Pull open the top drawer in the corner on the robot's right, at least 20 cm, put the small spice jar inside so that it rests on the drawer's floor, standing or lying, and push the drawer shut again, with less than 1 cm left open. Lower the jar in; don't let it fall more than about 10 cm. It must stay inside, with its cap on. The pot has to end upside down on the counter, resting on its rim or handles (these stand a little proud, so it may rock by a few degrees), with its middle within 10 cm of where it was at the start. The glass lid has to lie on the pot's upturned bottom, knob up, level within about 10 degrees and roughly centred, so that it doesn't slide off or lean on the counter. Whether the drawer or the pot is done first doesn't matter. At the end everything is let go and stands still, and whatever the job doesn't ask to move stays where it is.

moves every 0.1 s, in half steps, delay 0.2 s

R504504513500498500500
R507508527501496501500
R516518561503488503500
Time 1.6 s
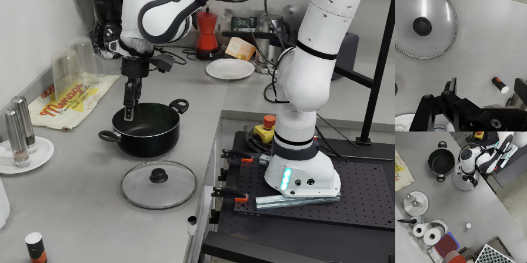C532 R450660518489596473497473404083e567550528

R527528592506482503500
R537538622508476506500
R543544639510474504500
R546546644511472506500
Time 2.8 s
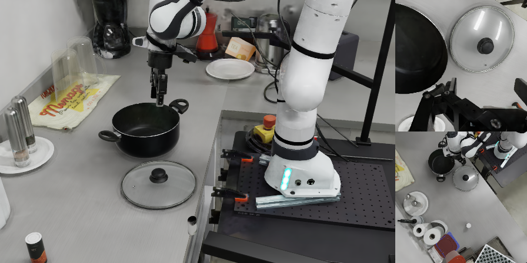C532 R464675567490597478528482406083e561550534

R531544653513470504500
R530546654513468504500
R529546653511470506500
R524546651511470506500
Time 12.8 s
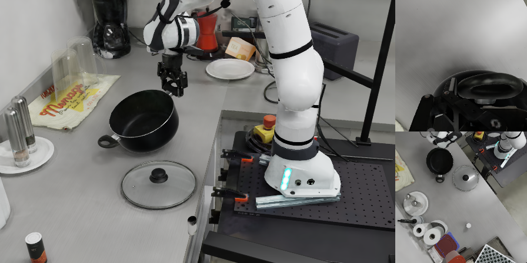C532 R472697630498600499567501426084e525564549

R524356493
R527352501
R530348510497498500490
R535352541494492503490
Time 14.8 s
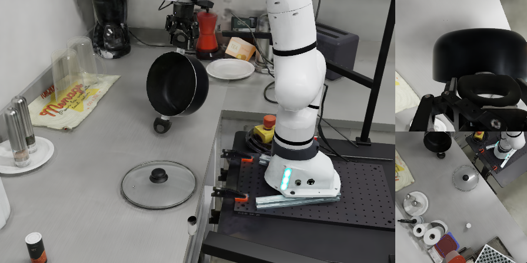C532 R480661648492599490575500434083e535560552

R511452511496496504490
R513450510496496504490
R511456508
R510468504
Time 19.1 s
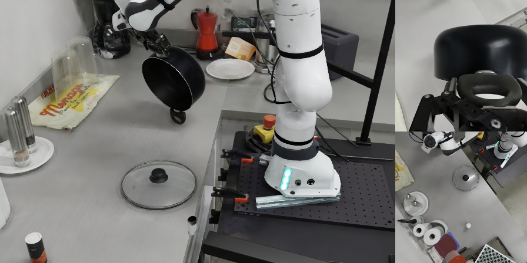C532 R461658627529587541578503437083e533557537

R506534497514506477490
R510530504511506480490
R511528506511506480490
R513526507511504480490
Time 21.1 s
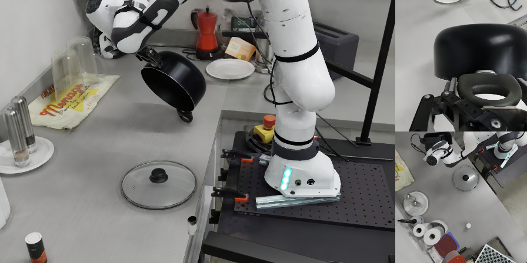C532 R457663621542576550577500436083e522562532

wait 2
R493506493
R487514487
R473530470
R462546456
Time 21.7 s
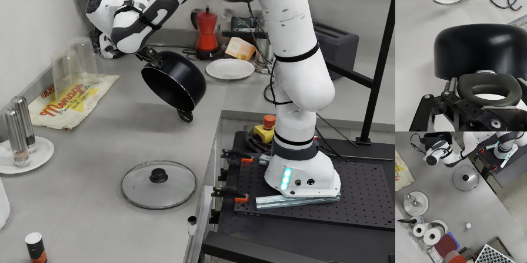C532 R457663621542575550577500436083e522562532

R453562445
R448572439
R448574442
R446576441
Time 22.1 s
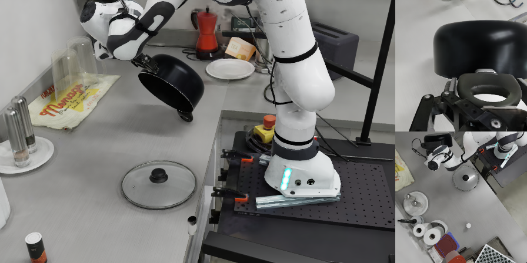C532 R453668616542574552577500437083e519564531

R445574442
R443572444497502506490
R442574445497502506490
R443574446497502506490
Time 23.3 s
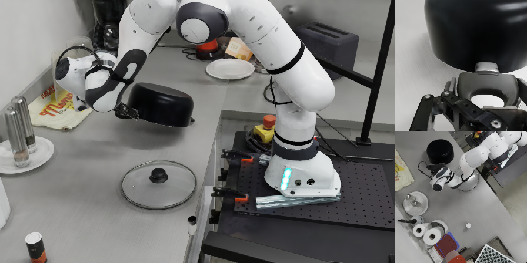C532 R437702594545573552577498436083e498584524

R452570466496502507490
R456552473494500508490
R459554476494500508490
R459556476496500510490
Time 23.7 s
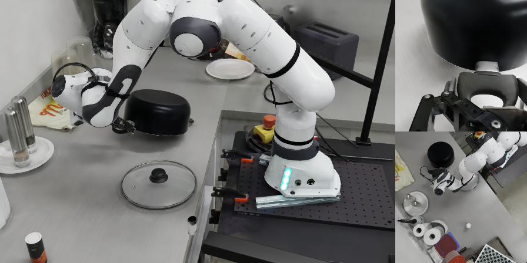C532 R434713590545573552577498436083e494591523

R459558479496500510490
R459558479496500510490
R463540483497500508490
R465534485496500507490
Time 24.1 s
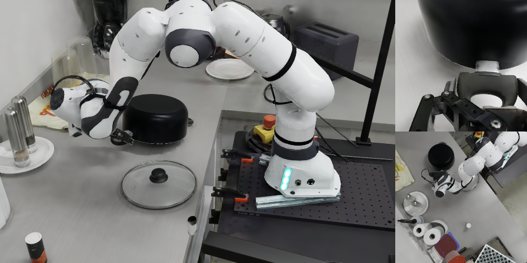C532 R432721588545573552577498436083e491597522

R465528485496500507490
R466520486494500508490
R467518487494500508490
R470516487494500508490
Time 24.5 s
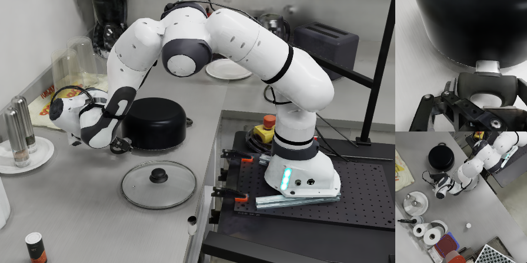C532 R431729587545573552577498436083e488603522

R470514487496500510490
R470514487496500510490
R473508487497500508490
R473508487496500507490
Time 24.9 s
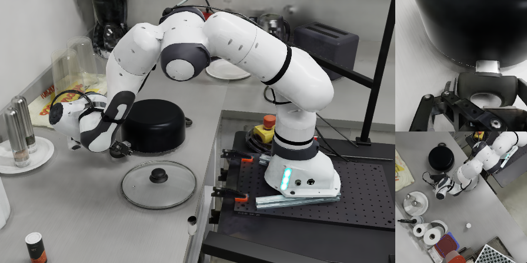C532 R430732586545573552577498436083e487606523

R472508486496500507490
R473508487494500508490
R473502487494500508490
R475498489494500508490
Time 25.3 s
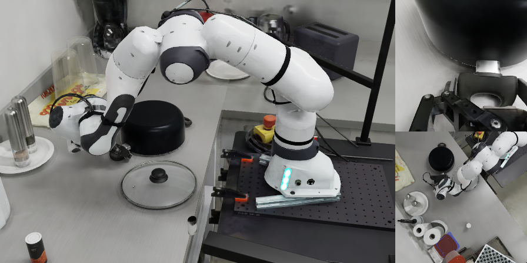C532 R430735586545573552577499436083e486608523

R475496489496500507490
R476496490496500507490
R477496489496500507490
R480496492496500507490
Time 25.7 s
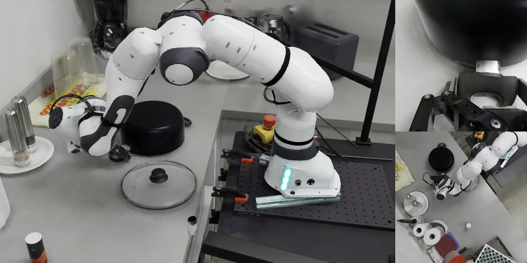C532 R429735586544573552577499436083e486608523

R487496493
R494496497
R500494500
R501494501
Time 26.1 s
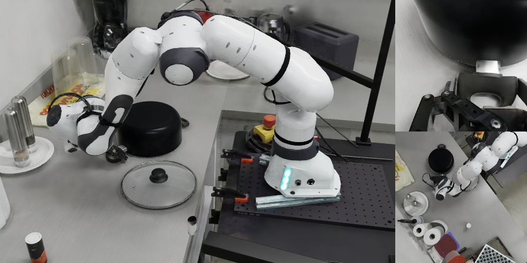C532 R426735584542575550576500435083e486608523

R503494500
R503494500
R503494500
R503494500
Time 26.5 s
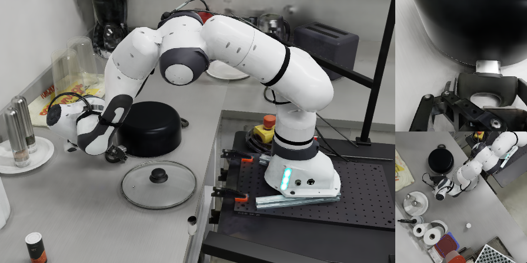C532 R426735584542576550576500435083e486608523

R504494501
R504496501
R506496503
R507496501
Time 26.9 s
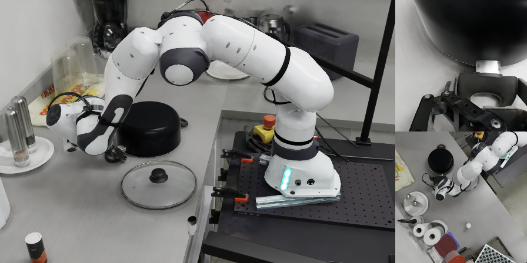C532 R426735584542576550577500436083e486608522

R507496501
R507496501
R506496500
R504496501
R504498501
R504498501
hold
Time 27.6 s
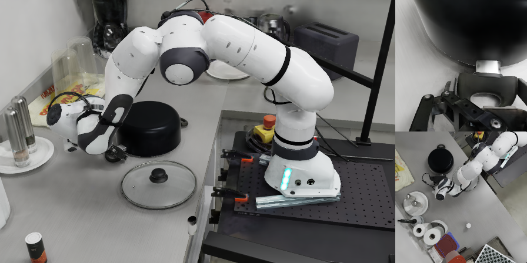C532 R426735584542576550577500436083e486608522

hold
hold
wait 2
R500500500501500499514
hold
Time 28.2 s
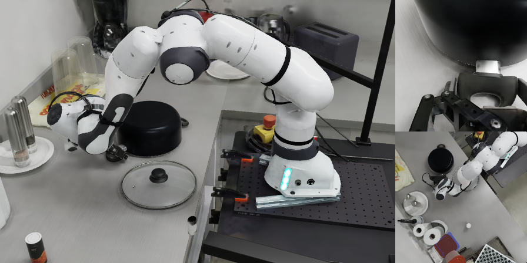C532 R426735584542576550577500436083e486608522

hold
hold
hold
R500508497
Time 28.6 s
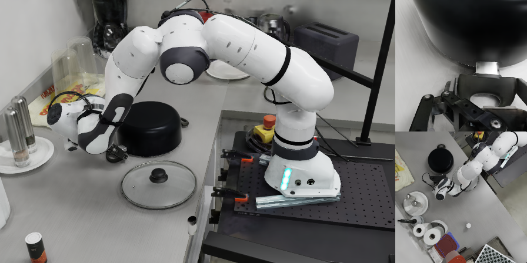C532 R426734585542576550577500436083e486608522

R501510499
R500510500
R500510500
R499510499
R499510499
R499510499
R499508499
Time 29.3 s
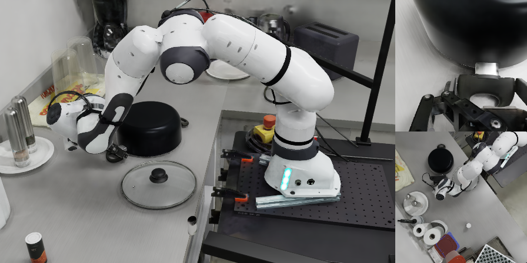C532 R427734585542575551577500436083e487607522

R497506500
R494504500
R494502500
R494500500
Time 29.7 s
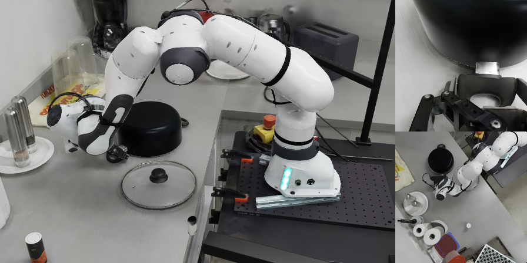C532 R427734584543575551577499436083e486608522

R494500500
R496500501
R496500501
R497500503
R497500503
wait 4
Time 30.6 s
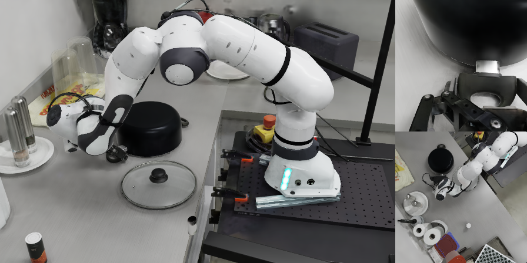C532 R427735584542575551577500436083e486608522

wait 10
R494488492
R487478484
R480458472
R476442459499502501500
R496432445494506506500
R518430433489510511500
R558438425482518518500
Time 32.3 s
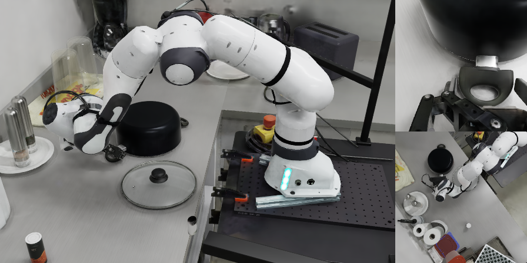C532 R423732582541576551577501436083e487607522

R592446419476524524500
R616450412470528530500
R633450406468530535500
R643448399466530537500
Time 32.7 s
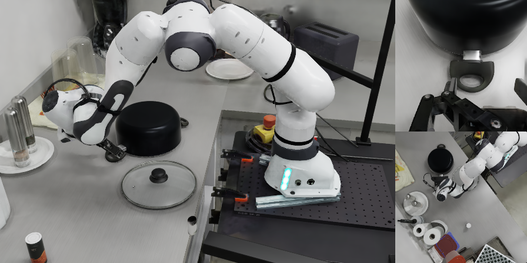C532 R425725575537582544573504431083e491596521

R650446395465530538500
R651444391465530538500
R651444391466530540500
R643444396466530540500
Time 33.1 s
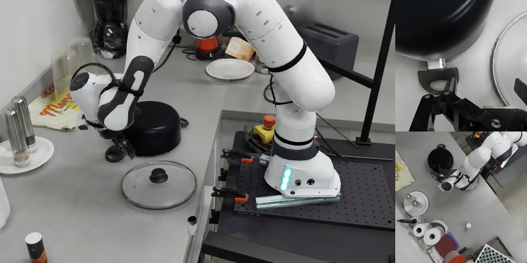C532 R438720564526592527562505422083e503578523

R637446402468528538500
R620450416470524533500
R606456430475522528500
R582462446482516521500
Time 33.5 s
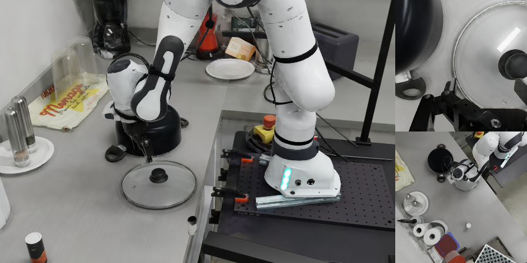C532 R454715552512599511550504414083e520563526

R565470460486510517500
R545476474490504510500
R532484482493502507500
R523488489494500506500
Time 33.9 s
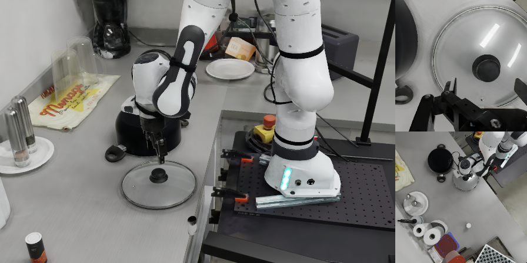C532 R463712545503600503543501410083e531557528

R518490490496500504500
R518492493
R518492493
R516492493
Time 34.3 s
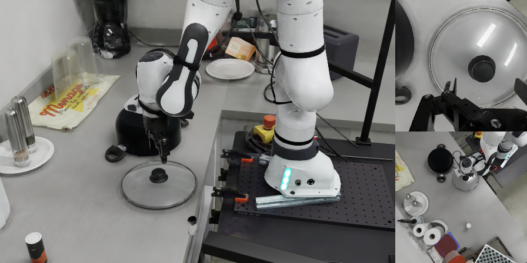C532 R465711544502600501542501409083e533556528

R511492494
R506494497
hold
hold
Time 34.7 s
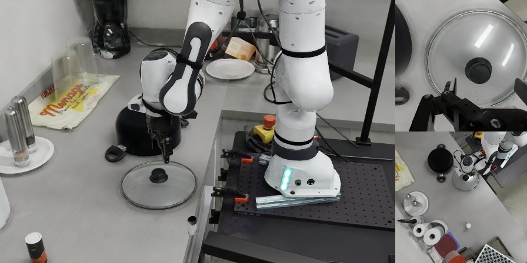C532 R467710543500600500542500409083e535555529

hold
R497504503
R497504503
R497504503
R497504500
R497504500
R497504500
R497504503
R497504503
R497502503
R496502501
R496500501
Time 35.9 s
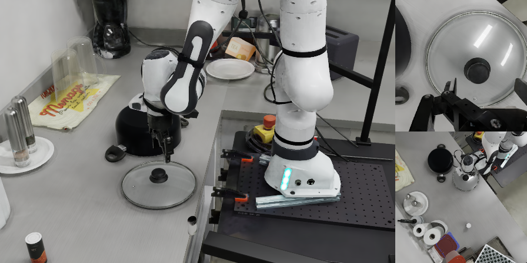C532 R467710543500600500542500409083e536555529

R496500501
hold
hold
hold
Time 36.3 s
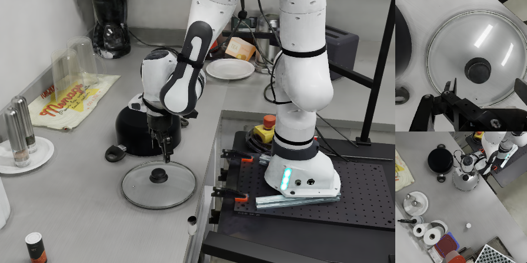C532 R467710543500600500542500409083e536555529

hold
R499506499
R497514497
R490534493
R486550492
R487548493
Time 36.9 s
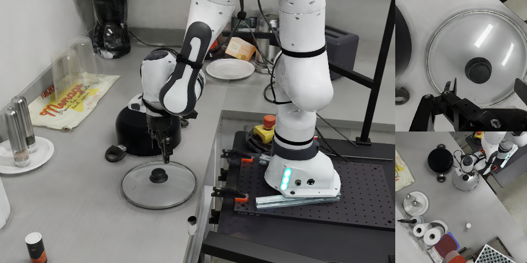C532 R467710543500600500542500409083e534555528

R489550497
R492546500
R492542500
R493536501
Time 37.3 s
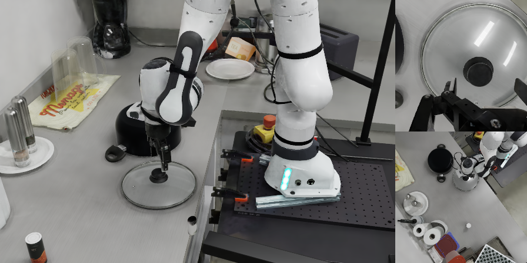C532 R465717542500600500542500409083e528559527

R493530501
R496524501
R496522501
R497520500
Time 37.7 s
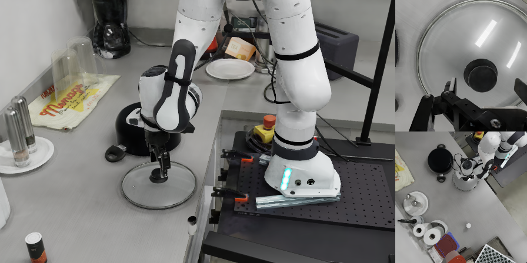C532 R465722542500600500542500409083e522562527

R497518500
R497516500
R499512501
R499506501
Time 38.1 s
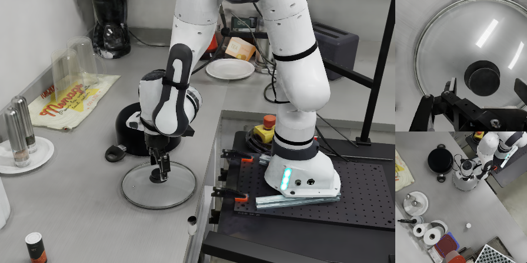C532 R464725542501600500542500409083e519563528

hold
hold
hold
hold
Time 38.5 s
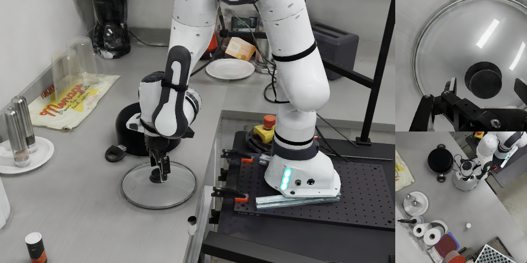C532 R464726542501600500542500409083e518564528

R499500499500498500460
R500500500500500500460
R500500500500500500460
R500500500500500500460
R500500500500500500460
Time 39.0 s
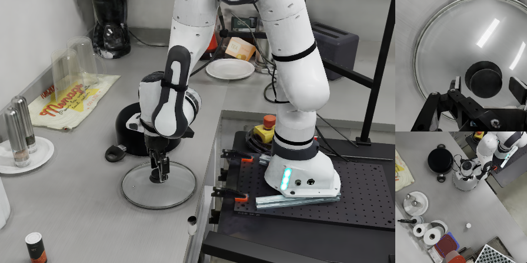C532 R464726542500600500542500409067e518564528

R500500500500500500460
R500500500500500500460
R500500500500500500460
R500500500500500500460
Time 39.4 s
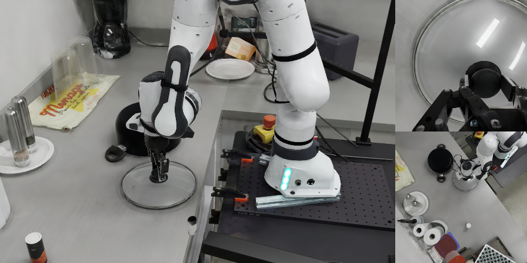C532 R464726542500600500542500409047e518564528

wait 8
R500486500
R500472500
R500434500
R500396500
R501352496
R504320490
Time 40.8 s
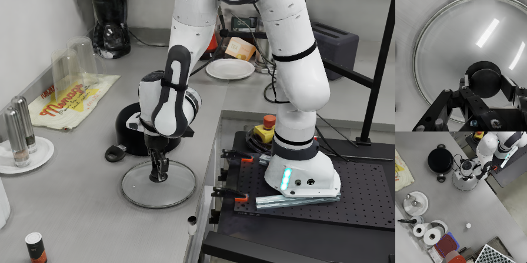C532 R464725543500600501542500409047e520563528

R513352487
R520350494
R525350506
R518380535
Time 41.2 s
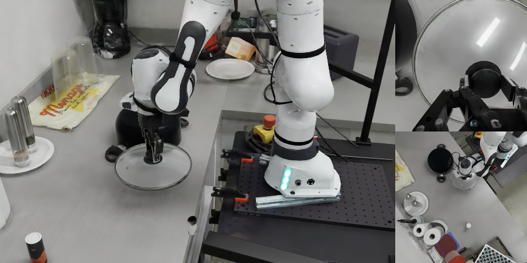C532 R461706543500600501543501410047e535555528

R510404561
R500432585
R502456572
R495470579
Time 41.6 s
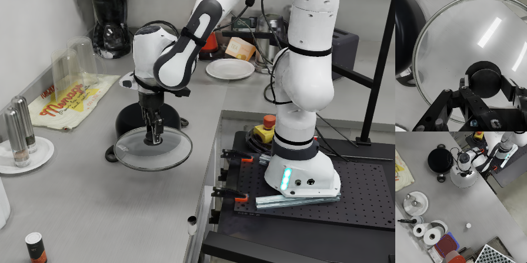C532 R461692547499600499542499409047e549551531

R490478581
R483482593
R486484579
R483486582
